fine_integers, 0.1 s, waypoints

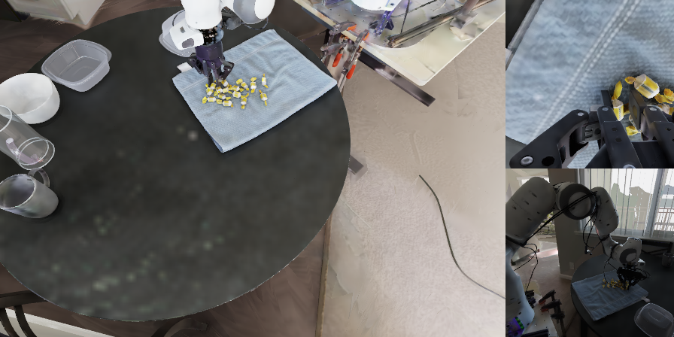R 636 -93 25, 0 0 -100, -48 88 0, 24. Camera 973 466 695, -30 -34 -89, -75 66 0
63626,-9290,2451,7805,-30398,37,2366

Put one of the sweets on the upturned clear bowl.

64060,-9430,2209,8147,-30391,-78,2335
